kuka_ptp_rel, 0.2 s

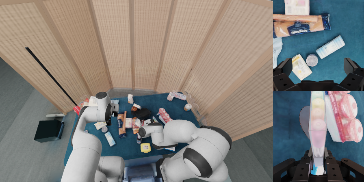R joints 33 -12 0 -168 -64 136 33, 309 -171 119, 36 -52 -78, 6 -82 57, 15. L joints 0 -40 0 -153 0 112 45, 328 248 316, -3 0 -100, -100 0 3, 85. Camera -69 52 1166, 63 -3 -77, -4 -100 0

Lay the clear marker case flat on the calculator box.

R: PTP_REL {A1 1.60, A2 1.11, A3 0.25, A4 2.88, A5 10.72, A6 -6.42, A7 -4.54}
R: GRIP(0.4)
